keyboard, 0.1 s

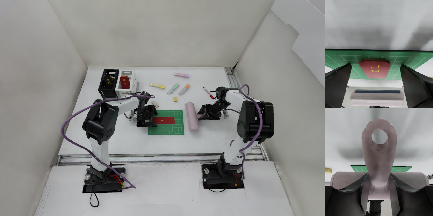R 236 797 427, -34 94 -2, 6 0 -100, 29. L -44 837 424, 28 96 -2, 1 2 100, 82. Camera 852, 0 85 52, 100 0 0

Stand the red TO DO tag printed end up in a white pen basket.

R> x29 L> x40
